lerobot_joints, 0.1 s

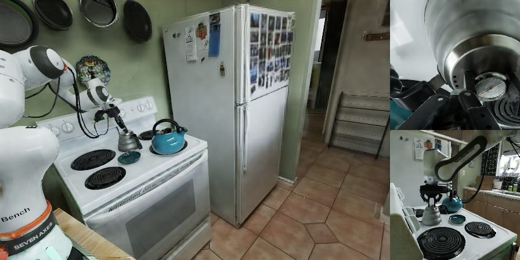R joints 53 44 -22 -84 -5 133 76, 642 394 123, 28 -19 -94, 57 82 0, 34. Camera -77 -600 545, 78 51 -37, 52 -85 -8
{"j1.pos": 53.2, "j2.pos": 44.3, "j3.pos": -22.0, "j4.pos": -83.7, "j5.pos": -4.7, "j6.pos": 133.1, "j7.pos": 75.8, "grip.pos": 38}

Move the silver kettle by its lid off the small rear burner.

{"j1.pos": 53.0, "j2.pos": 44.7, "j3.pos": -22.1, "j4.pos": -82.9, "j5.pos": -4.7, "j6.pos": 133.0, "j7.pos": 75.8, "grip.pos": 0}
